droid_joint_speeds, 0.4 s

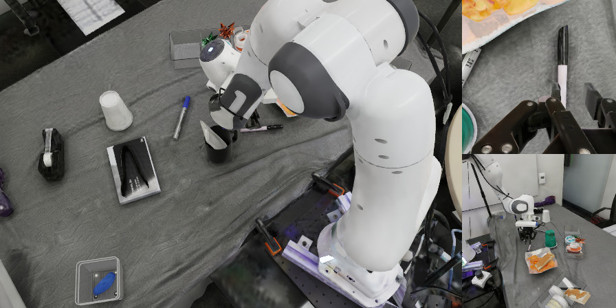R joints 15 22 -18 -136 -18 144 -44, 440 -85 60, -22 -29 -93, -81 58 1, 28. Camera 14 371 1055, 35 -29 -89, -65 -76 -1

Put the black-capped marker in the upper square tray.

[-0.02, 0.12, 0.00, 0.00, 0.00, 0.12, 0.00, 0.67]
